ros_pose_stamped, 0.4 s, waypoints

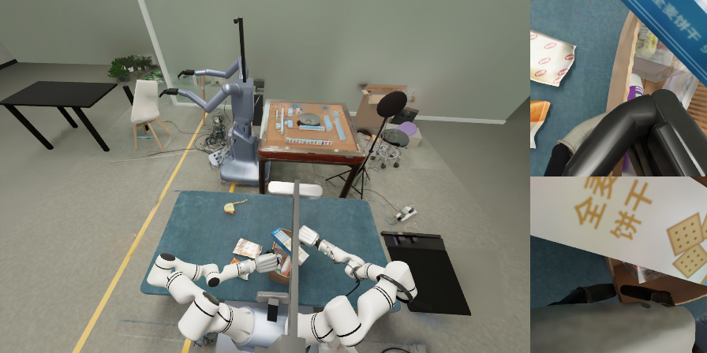R 402 -142 187, 13 18 -98, 36 91 21, 4, tips -1 103 105, -24 111 137, -27 78 76, -41 81 68, -55 74 64. L 296 12 189, 43 -18 -88, 0 -98 20, 5, tips 3 98 109, 31 105 139, 26 76 79, 40 79 71, 54 82 57. Camera -103 23 1252, 67 4 -74, 7 -100 1
right_pose: {position: {x: 0.4019, y: -0.1416, z: 0.1866}, orientation: {x: 0.192, y: 0.975, z: 0.101, w: 0.045}}
right_gripper: {position: 0.0044}
right_thumb: {thumb_x: -0.0012, thumb_y: 0.1033, thumb_z: 0.1045}
right_index: {index_x: -0.0239, index_y: 0.1108, index_z: 0.1369}
right_middle: {middle_x: -0.0267, middle_y: 0.0784, middle_z: 0.0758}
right_ring: {ring_x: -0.0410, ring_y: 0.0810, ring_z: 0.0679}
right_little: {little_x: -0.0551, little_y: 0.0740, little_z: 0.0640}
left_pose: {position: {x: 0.2963, y: 0.0117, z: 0.1886}, orientation: {x: 0.970, y: 0.022, z: 0.221, w: 0.096}}
left_gripper: {position: 0.0047}
left_thumb: {thumb_x: 0.0031, thumb_y: 0.0975, thumb_z: 0.1091}
left_index: {index_x: 0.0309, index_y: 0.1048, index_z: 0.1385}
left_middle: {middle_x: 0.0256, middle_y: 0.0758, middle_z: 0.0787}
left_ring: {ring_x: 0.0397, ring_y: 0.0790, ring_z: 0.0708}
left_little: {little_x: 0.0539, little_y: 0.0819, little_z: 0.0571}

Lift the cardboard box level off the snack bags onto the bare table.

right_pose: {position: {x: 0.4022, y: -0.1595, z: 0.1634}, orientation: {x: 0.191, y: 0.975, z: 0.098, w: 0.047}}
right_gripper: {position: 0.0000}
right_thumb: {thumb_x: -0.0012, thumb_y: 0.1032, thumb_z: 0.1047}
right_index: {index_x: -0.0238, index_y: 0.1105, index_z: 0.1368}
right_little: {little_x: -0.0551, little_y: 0.0740, little_z: 0.0641}
left_pose: {position: {x: 0.2929, y: -0.0084, z: 0.1668}, orientation: {x: 0.971, y: 0.020, z: 0.218, w: 0.101}}
left_gripper: {position: 0.0000}
left_thumb: {thumb_x: 0.0032, thumb_y: 0.0974, thumb_z: 0.1095}
